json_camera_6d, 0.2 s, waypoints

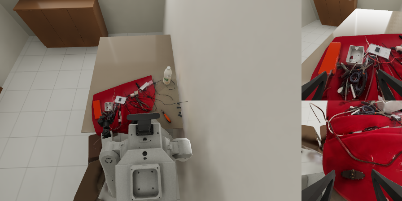R -199 213 1470, -73 26 64, 8 -89 45, 64. L -445 156 1381, -29 -64 71, 95 -28 13, 89. Camera 1489, -1 -46 -89
{"right": {"position": [-0.199, 0.213, 1.470], "rotation": [-0.683, -0.382, -0.623, 0.082, -0.887, 0.454], "gripper": 0.064}, "left": {"position": [-0.445, 0.156, 1.381], "rotation": [-0.118, -0.714, -0.690, 0.951, -0.282, 0.129], "gripper": 0.089}}

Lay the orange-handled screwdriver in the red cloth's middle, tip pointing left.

{"right": {"position": [-0.169, 0.190, 1.470], "rotation": [-0.645, -0.472, -0.602, 0.201, -0.864, 0.462], "gripper": 0.066}, "left": {"position": [-0.445, 0.156, 1.381], "rotation": [-0.122, -0.718, -0.685, 0.951, -0.281, 0.126], "gripper": 0.089}}
